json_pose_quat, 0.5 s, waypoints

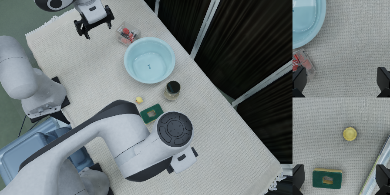R 342 -251 316, 2 -2 -100, -100 -2 -2, 85. L 336 253 318, 2 -3 -100, -100 -2 -2, 85. Camera 255 -270 1039, 15 25 -96, 87 -49 1
{"right": {"position": [0.342, -0.251, 0.316], "rotation": [0.003, -0.716, 0.698, -0.014], "gripper": 0.085}, "left": {"position": [0.336, 0.253, 0.318], "rotation": [0.003, 0.715, -0.699, 0.015], "gripper": 0.085}}

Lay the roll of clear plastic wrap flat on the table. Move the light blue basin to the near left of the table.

{"right": {"position": [0.335, -0.244, 0.304], "rotation": [0.002, -0.710, 0.704, -0.014], "gripper": 0.062}, "left": {"position": [0.343, 0.255, 0.305], "rotation": [0.043, 0.768, -0.639, 0.025], "gripper": 0.050}}
